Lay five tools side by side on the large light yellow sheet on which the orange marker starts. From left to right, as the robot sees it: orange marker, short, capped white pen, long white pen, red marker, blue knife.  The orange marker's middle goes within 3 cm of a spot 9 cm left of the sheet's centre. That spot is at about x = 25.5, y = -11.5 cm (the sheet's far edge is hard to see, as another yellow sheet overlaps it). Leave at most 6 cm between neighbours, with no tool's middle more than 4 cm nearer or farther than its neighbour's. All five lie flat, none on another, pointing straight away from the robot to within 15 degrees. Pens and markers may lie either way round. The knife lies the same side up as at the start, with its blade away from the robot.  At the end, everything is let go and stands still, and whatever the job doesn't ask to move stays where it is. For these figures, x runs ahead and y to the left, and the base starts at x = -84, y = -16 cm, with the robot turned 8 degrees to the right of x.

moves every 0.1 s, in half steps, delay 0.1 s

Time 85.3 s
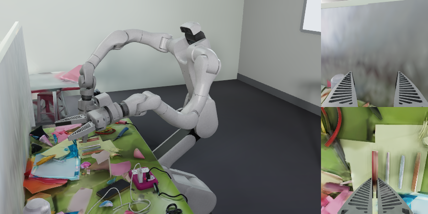C520 R389699647487599495544502410010e434574716 L405625517422514439438491578118e538652608 E500527

R496516503
R496516503
R498512504
R498508504
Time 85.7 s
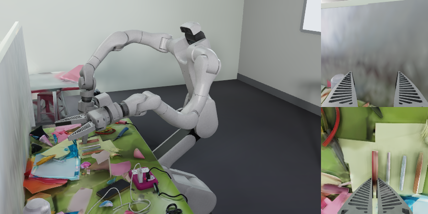C520 R389701647487599495544502410010e434575716 L405625517422514439438491578118e538652608 E500527

R498506504
R498506504
R498506504
hold
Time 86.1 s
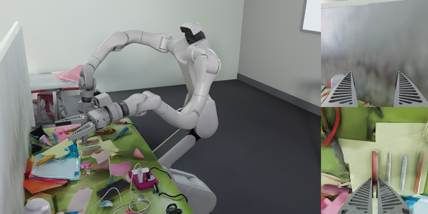C520 R389701647487599495544502410010e434575716 L405625517422514439438491578118e538652608 E500527

hold
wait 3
R500500500500500500522
R500498500500500500522
R502472501500500500517
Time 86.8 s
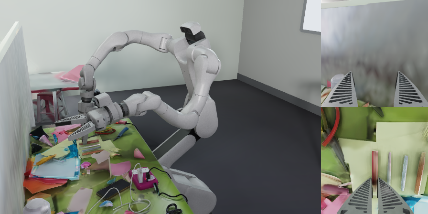C520 R389701647486599495544502410021e434575716 L405625517422514439438491578118e538652608 E500527

R500446500
R510430511500496500500
R526426519501492498500
R539432534501488498500
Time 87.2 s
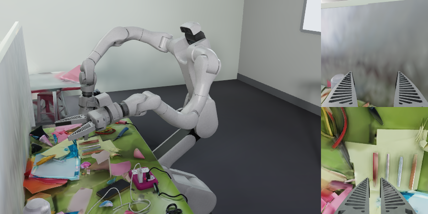C520 R391692648487599495546502411030e434567719 L405625517422514439438491578118e538652608 E500527

R550440548503484499500
R553456547501486498500
R551468542499490497500
R549476541501490498500
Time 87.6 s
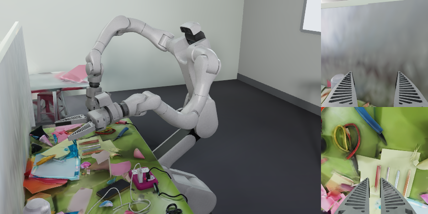C520 R402683658489599496555503416030e435553728 L405625517422514439438491578118e538652608 E500527

R551482542500486500500
R553488543501482498500
R542492533499486497500
R540496532501488498500
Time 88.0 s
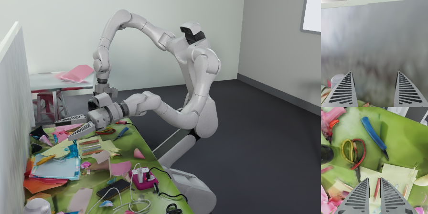C520 R412681666490599496563503423030e437546736 L405625517422514439438491578118e538652608 E500527

R546502538501486498500
R551506537501482498500
R549508537502484496500
R545510535502484496500
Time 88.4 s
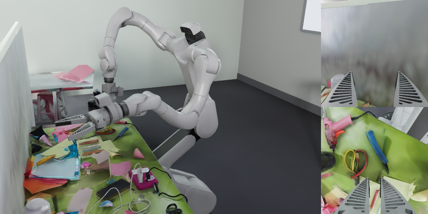C520 R422682674492600496572503430030e439544742 L405625517422514439438491578118e538652608 E500527

R545514535501484498500
R544520532501484498500
R540520528501486498500
R525512516501492498500
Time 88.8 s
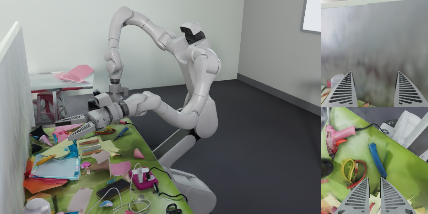C520 R431686682494600497579503439030e439544746 L405625517422514439438491578118e538652608 E500527

R523512513502488496500e493518514
R522518515502482496500e492522512
R524516516502486496500
R522514510504480497500
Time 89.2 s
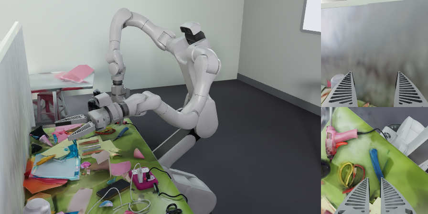C520 R435689684495600497585503447030e438546748 L405625517422514439438491578118e538652608 E500527

R517514510505474498500
R517512510504476495500
R513506506504486497500e494512499
R507506503503492499500
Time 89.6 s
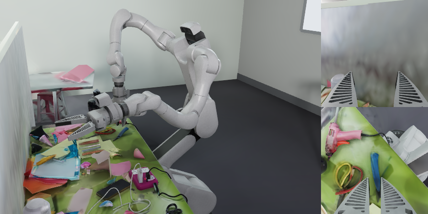C520 R438691686497600499592502461030e438547746 L405625517422514439438491578118e538652608 E500527

R505508504503490499500
R507508503501490498500
R508506502501490498500
R510506502503490499500
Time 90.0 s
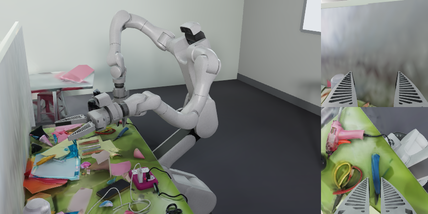C520 R438693687497600500594503467030e437549746 L405625517422514439438491578118e538652608 E500527

R510506502503492499500
R506502501
R506500501
hold
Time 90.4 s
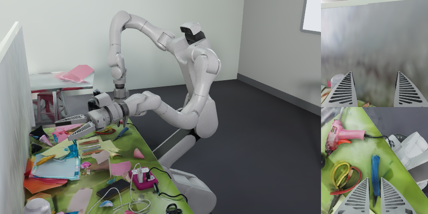C520 R439694688497600500595503470030e437550745 L405625517422514439438491578118e538652608 E500527

hold
R502506496500498500514
R500514496500500500514
R497520496500500500508
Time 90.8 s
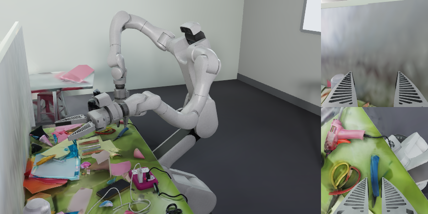C520 R440695688498600501596502471039e436550745 L405625517422514439438491578118e538652608 E500527

R494520493
R497520492
R496512494
R495512496
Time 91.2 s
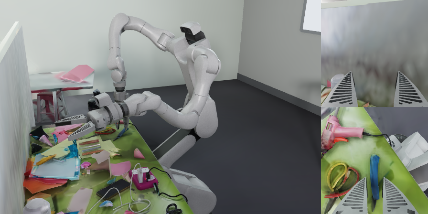C520 R440698687498600501596502471043e435553743 L405625517422514439438491578118e538652608 E500527

R495516496
R495516496
R496514498
R496512498
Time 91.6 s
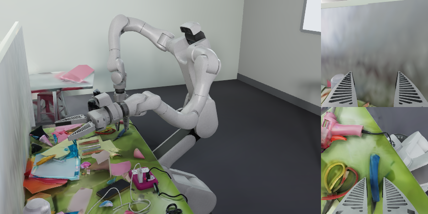C520 R440701687498600501596502471043e435555742 L405625517422514439438491578118e538652608 E500527

R496512498
R495512497
R494512499
R494508499
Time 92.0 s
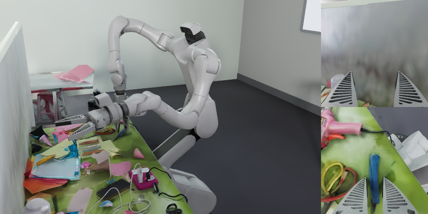C520 R440703687498600501596502471043e434556742 L405625517422514439438491578118e538652608 E500527

R496504500
R496502500
R496500500
R496500500
R496502500
hold
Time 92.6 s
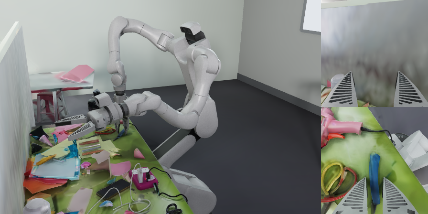C520 R440704687498600500596502471043e434557742 L405625517422514439438491578118e538652608 E500527

hold
hold
hold
R500500500500502500460
R500500500500502500460
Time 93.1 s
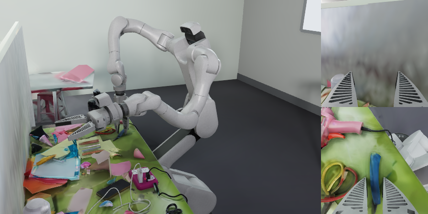C520 R439704687497600500596503471035e434557742 L405625517422514439438491578118e538652608 E500527

R502500501500500500473
R502500501500500500473
R500500500501500498473
R498474499
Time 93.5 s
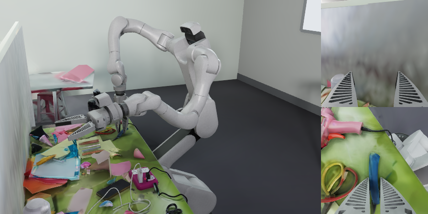C520 R439704687497600500596503471027e434556742 L405625517422514439438491578118e538652608 E500527

R500446500
R489428490499506502490
R477424483497512501490
R454428471499516502490
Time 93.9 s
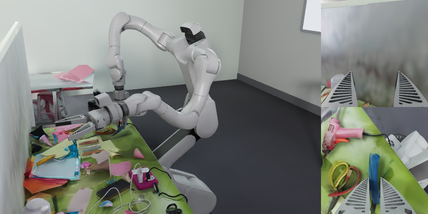C520 R439694687498600501594502467027e436550743 L405625517422514439438491578118e538652608 E500527

R438432462499522502490
R433452459499520502490
R435468460500516500490
R444476464500514500490
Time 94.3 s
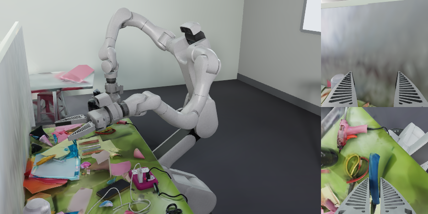C520 R426683680498600501589503454027e438546741 L405625517422514439438491578118e538652608 E500527

R446488465500520500490
R443496462500526500490
R458500471500518500490
R461506475501516498490
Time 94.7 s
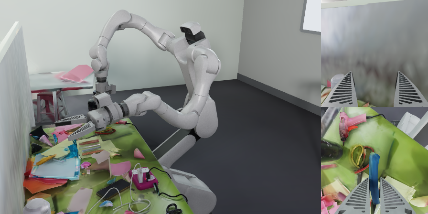C520 R414680673497600501580502441027e437548734 L405625517422514439438491578118e538652608 E500527

R455510470501522498490
R449518467500524500490
R450524474502524501490
R457534478503524499490
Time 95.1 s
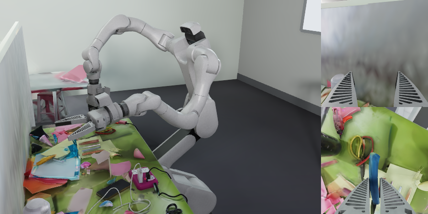C520 R404682666498600500570502428027e435554727 L405625517422514439438491578118e538652608 E500527

R461540479503522499490
R470548484501522498490
R477550487501522498490
R489534495503512499490
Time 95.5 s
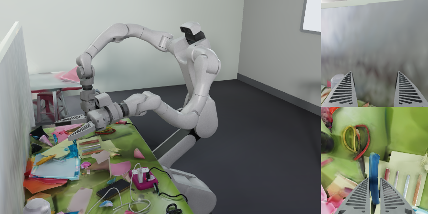C520 R395690662498600501556502417027e434564721 L405625517422514439438491578118e538652608 E500527

R495530496500510500490
R497530496500512500490
R495526497500512500490
R496522498
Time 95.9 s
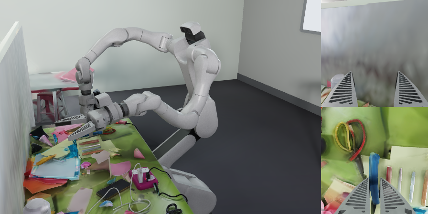C520 R394696662498600502549502413027e433570719 L405625517422514439438491578118e538652608 E500527

R498520499
R500518500
R499512497
R499510497
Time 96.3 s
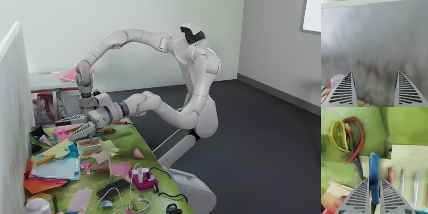C520 R394699662499600502547502412027e433573719 L405625517422514439438491578118e538652608 E500527

R499510497
R499512497
R497512496
R497512496
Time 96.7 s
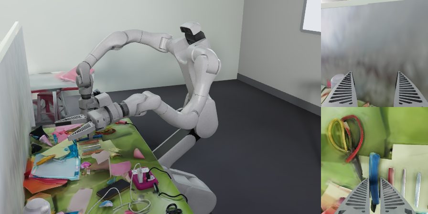C520 R394701662499600502547502412027e433574719 L405625517422514439438491578118e538652608 E500527

R499508497
R501504498
hold
hold
